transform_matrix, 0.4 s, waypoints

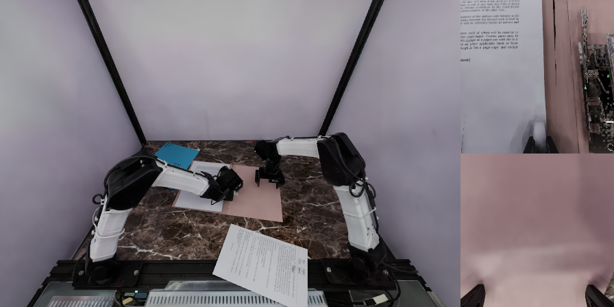R 364 -176 14, 1 0 -100, -14 -99 0, 85. L 326 38 18, 63 -7 -77, -13 -99 -2, 8. Camera -165 3 675, 76 0 -65, 0 -100 -1
right matrix: 0.990 -0.138 0.011 0.364 -0.138 -0.990 -0.001 -0.176 0.011 0.000 -1.000 0.014; gripper: 0.085
left matrix: 0.767 -0.131 0.629 0.326 -0.113 -0.991 -0.068 0.038 0.632 -0.019 -0.775 0.018; gripper: 0.008

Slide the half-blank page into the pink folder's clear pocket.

right matrix: 0.990 -0.126 -0.068 0.347 -0.129 -0.991 -0.045 -0.184 -0.061 0.053 -0.997 -0.009
left matrix: 0.777 -0.138 0.614 0.324 -0.117 -0.990 -0.075 0.035 0.618 -0.014 -0.786 0.020; gripper: 0.000
